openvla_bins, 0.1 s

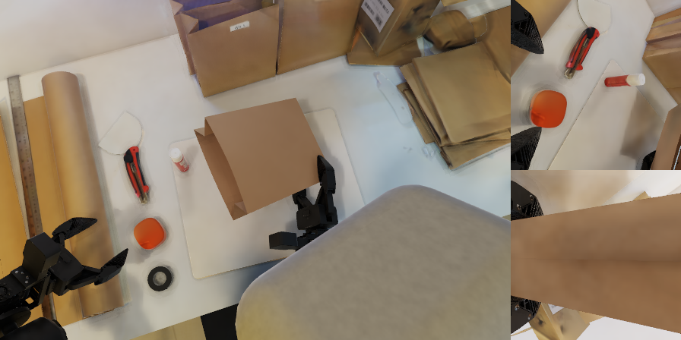R 131 -19 871, -7 -94 34, 54 -32 -78, 69. L -313 141 797, 45 -35 82, 76 64 -15, 92. Camera 909, 0 -27 -96

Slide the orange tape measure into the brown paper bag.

128 128 128 128 128 128 75 135 133 137 124 130 139 255
